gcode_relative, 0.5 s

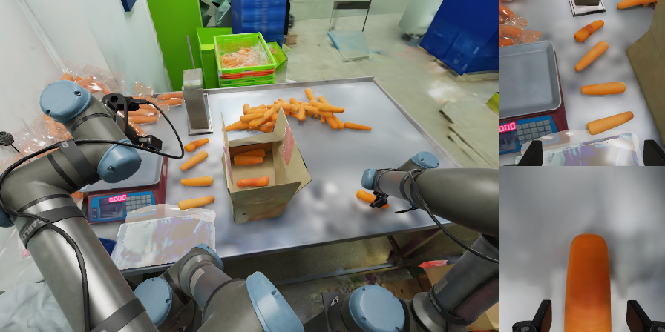R 461 -515 26, 8 15 -98, -89 46 0, 68. L 370 365 429, 48 1 -88, 0 -100 -1, 88. Camera -112 24 935, 64 3 -77, 3 -100 -1

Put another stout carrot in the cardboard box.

T1 G91 G1 X-0.1 Y0.0 Z-3.1 A0.0 B0.0 C0.5 S9.2
